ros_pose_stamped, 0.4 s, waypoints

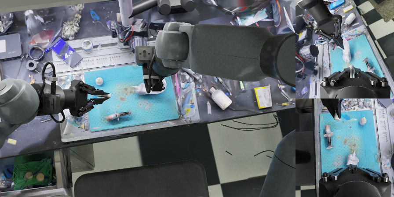R 442 -63 71, -1 22 -98, 100 -5 -2, 0. L 416 51 117, 16 -67 -73, -91 18 -37, 12. Camera 115 -22 1209, 25 -3 -97, -13 -99 0
right_pose: {position: {x: 0.4421, y: -0.0628, z: 0.0709}, orientation: {x: -0.721, y: -0.684, z: -0.073, w: 0.084}}
right_gripper: {position: 0.0000}
left_pose: {position: {x: 0.4165, y: 0.0509, z: 0.1173}, orientation: {x: 0.542, y: -0.755, z: 0.343, w: 0.138}}
left_gripper: {position: 0.0118}

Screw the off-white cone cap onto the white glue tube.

right_pose: {position: {x: 0.4551, y: -0.0649, z: 0.0511}, orientation: {x: -0.720, y: -0.694, z: -0.019, w: 0.018}}
left_pose: {position: {x: 0.4162, y: 0.0510, z: 0.1171}, orientation: {x: 0.538, y: -0.758, z: 0.343, w: 0.134}}
left_gripper: {position: 0.0000}
